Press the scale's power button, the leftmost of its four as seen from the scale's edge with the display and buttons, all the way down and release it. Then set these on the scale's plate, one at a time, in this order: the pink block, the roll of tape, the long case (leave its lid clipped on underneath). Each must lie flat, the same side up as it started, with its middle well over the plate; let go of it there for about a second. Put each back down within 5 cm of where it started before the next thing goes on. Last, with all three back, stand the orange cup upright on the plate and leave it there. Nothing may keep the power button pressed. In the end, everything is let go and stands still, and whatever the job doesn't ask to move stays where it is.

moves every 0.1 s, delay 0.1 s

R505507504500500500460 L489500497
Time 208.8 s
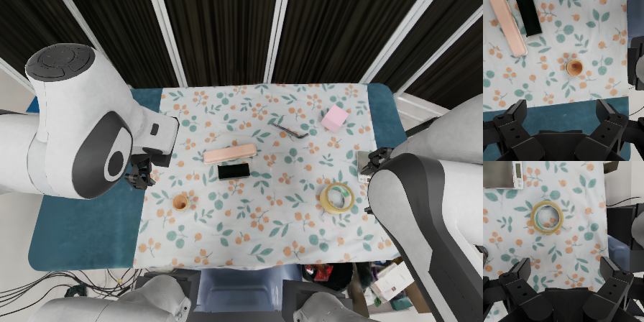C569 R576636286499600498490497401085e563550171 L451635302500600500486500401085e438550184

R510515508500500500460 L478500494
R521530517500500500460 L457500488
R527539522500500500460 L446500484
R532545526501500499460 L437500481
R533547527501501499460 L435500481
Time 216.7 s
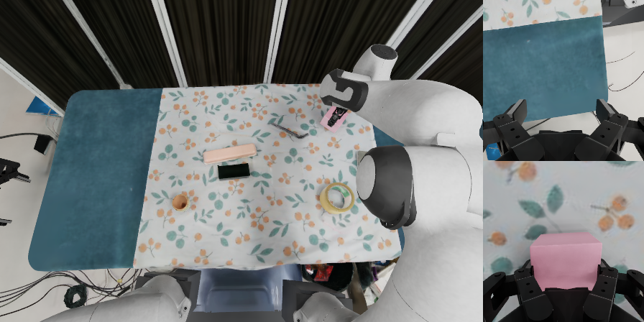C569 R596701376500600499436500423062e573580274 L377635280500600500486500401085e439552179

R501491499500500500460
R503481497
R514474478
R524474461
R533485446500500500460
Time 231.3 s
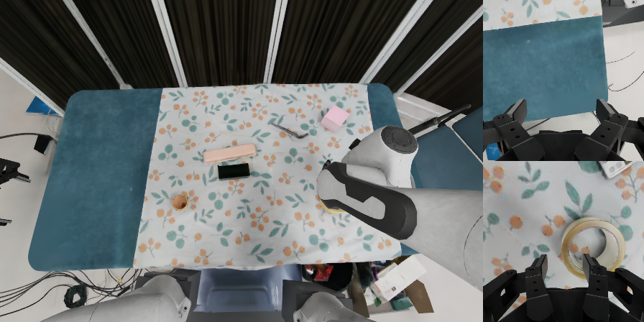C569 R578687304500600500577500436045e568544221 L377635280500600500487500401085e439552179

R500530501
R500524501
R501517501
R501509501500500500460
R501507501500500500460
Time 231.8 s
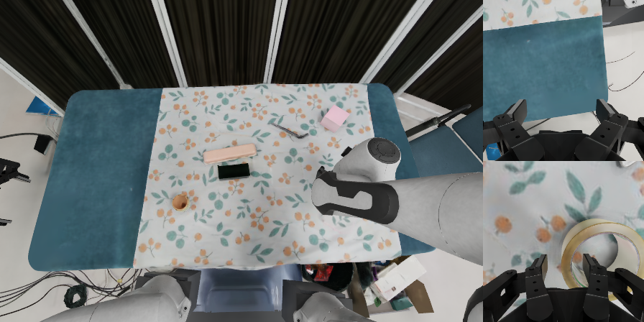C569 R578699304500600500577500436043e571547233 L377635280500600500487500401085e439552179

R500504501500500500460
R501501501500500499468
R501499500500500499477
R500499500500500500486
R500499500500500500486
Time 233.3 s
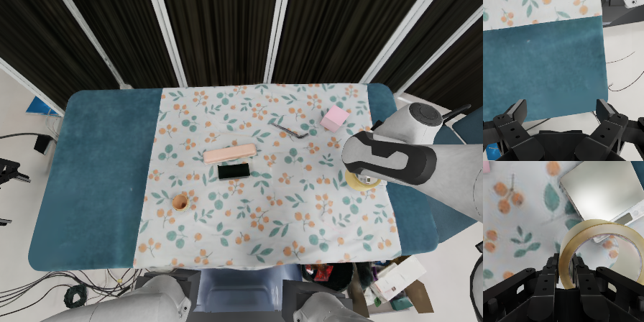C569 R602690323500600501577500436014e577550239 L377635280500600500487500401085e439552179

R542503535
R529506525
R519508517
R506505506
R502501502
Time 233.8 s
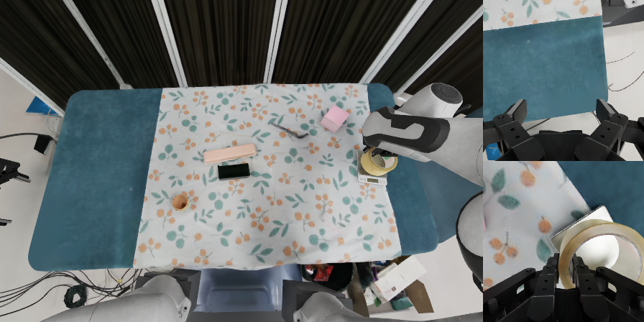C569 R618692336500600500577500436014e585557250 L377635280500600500487500401085e439552179

hold
hold
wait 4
R500505501
R500510501
R500512501
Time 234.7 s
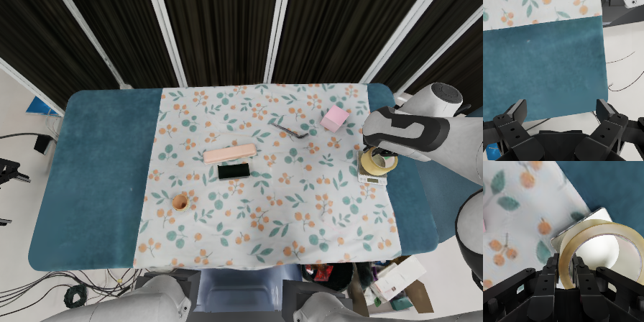C569 R618693336500600500577500436014e585558250 L377635280500600500487500401085e439552179

R500510501
R501504501500500500530
R501501501500500500530
R501501501500500500530
R500501500500500500521
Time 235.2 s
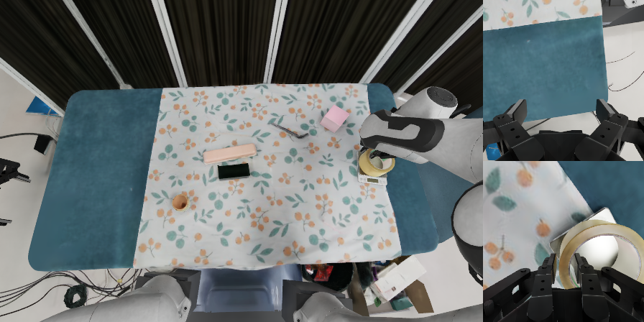C569 R619696337500600500577500436027e586559252 L377635280500600500487500401085e439552179

R500502500500500500513
hold
hold
hold
hold
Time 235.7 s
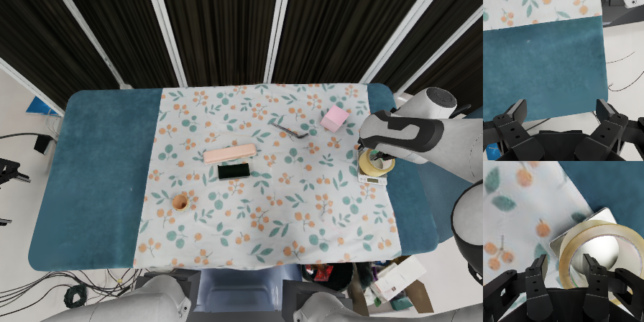C569 R619696337500600500577500436044e586559252 L377635280500600500487500401085e439552179

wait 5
R500500500500500500460
R500500500500500500460
R500500500500500500460
R500500500500500500468
R500500500500500500477
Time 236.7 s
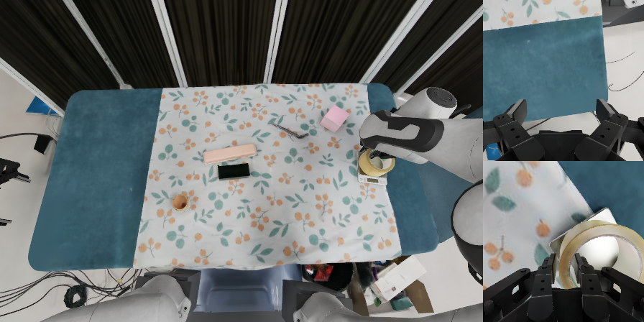C569 R619696337500600500577500436019e586559252 L377635280500600500487500401085e439552179

R500500500500500500486
R497492498500500500486
R494484495500500500486
R478481482
R464484470
R450493459
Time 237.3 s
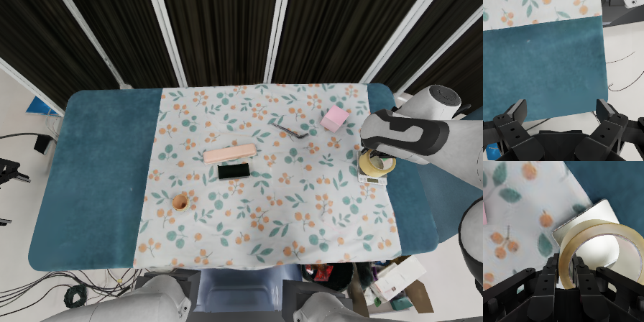C569 R613691332500600500577500436014e583555247 L377635280500600500487500401085e439552179

R447496457
R447499456
R447501457
R455509463
R462514469
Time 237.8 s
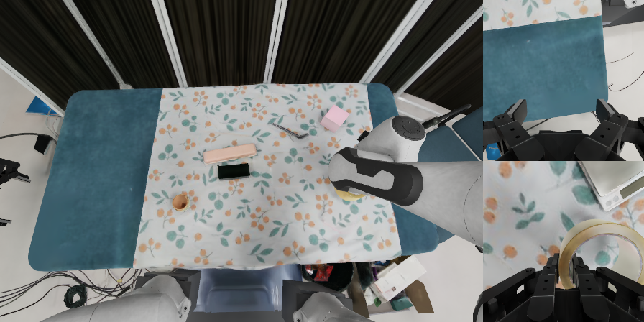C569 R587691311500600500577500437014e573547232 L377635280500600500487500401085e439552179

R479519483
R490519493
R500515501
R501511501
R501503501500500500530
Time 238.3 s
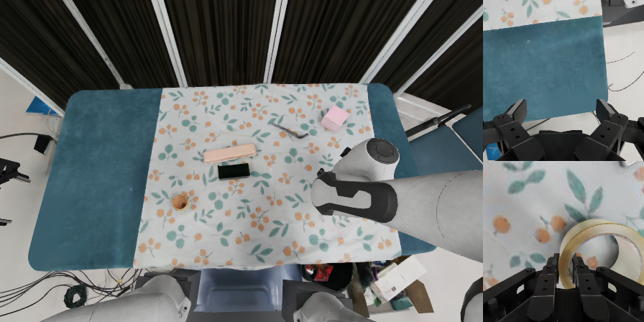C569 R578700304500600500577500436014e571547234 L377635280500600500487500401085e439552179

R501500500500500500530
R501499500500500500530
R500499499500500500521
R500499500500500500513
hold
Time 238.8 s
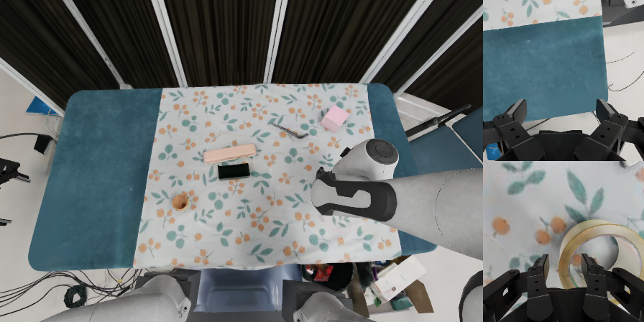C569 R578700304500600500577500436042e571548235 L377635280500600500487500401085e439552179

hold
hold
R500490499
R500481499
R496467501500502500515
R491461503500503500515
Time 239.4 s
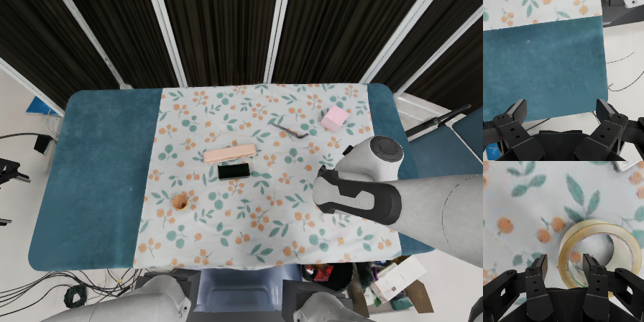C569 R579695304500600501577500436046e570546230 L377635280500600500487500401085e439552179

R472468511499505500513
R457478518499508500500
R444492525499511500500
R445498526500512500500
R446502527500513500500
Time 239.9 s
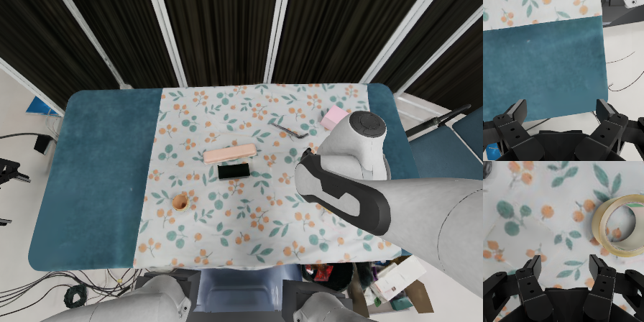C569 R559682312500600500567500426060e564544223 L377635280500600500487500401085e439552179

R444503527500514499500
R444503527499514499500
R444503527499515499500
R445503528500515500500
R445504528500514500500
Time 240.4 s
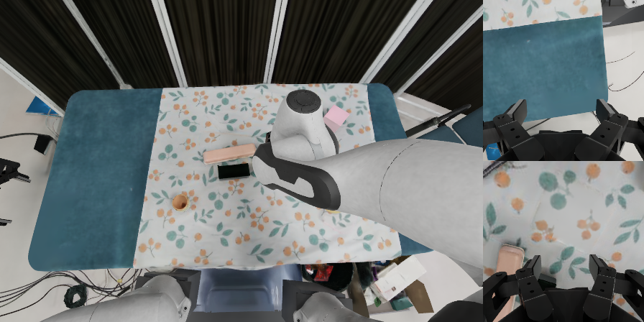C569 R530683325500600500546500411060e561549237 L377635280500600500487500401085e439552179

R444504527500513499500
R445503528500513499500
R449503526500510499500
R454503524500508499500
R468503518500505499500
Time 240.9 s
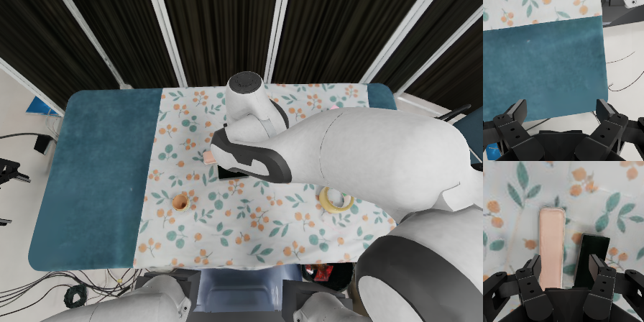C569 R501685337500600500525500403060e553557251 L377635280500600500487500401085e439552179

R477502513500503499500
R493501506
R499500504
R501501501
hold
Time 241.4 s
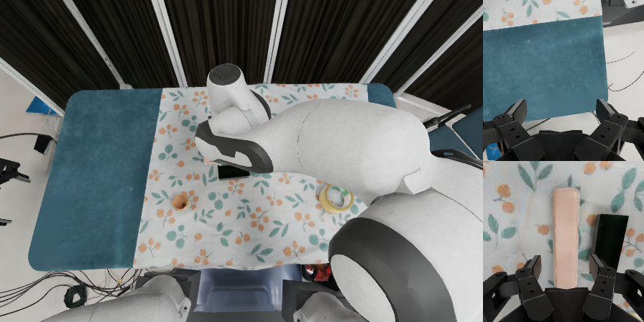C569 R493685341500600500522500402060e549562257 L377635280500600500487500401085e439552179

hold
R501512500
R501522499
R500537500500501500500
R499543501
R499535502
R499524502
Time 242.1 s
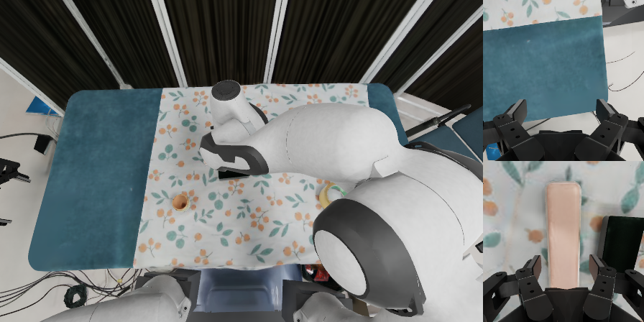C569 R493700340501600499521499402060e547567262 L377635280500600500487500401085e439552179

R500511502501501500460
R500508502501501500460
R499506501501500500460
R500502501500500500460
R500500501500500500460
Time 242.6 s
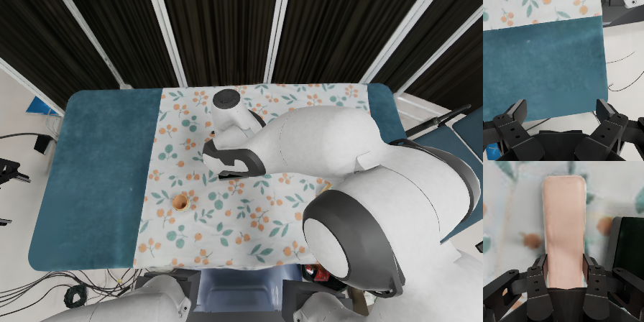C569 R493706341501600500520500402041e546571265 L377635280500600500487500401085e439552179

R500500501500500500460
R500500501500500500460
R500490500
R500480500
R506465499
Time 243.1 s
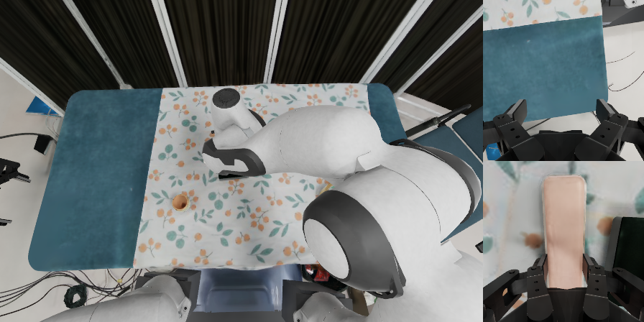C569 R493704341501600500520500402041e547570264 L377635280500600500487500401085e439552179

R513458497
R535472495
R551488493
R564502492
R564501493
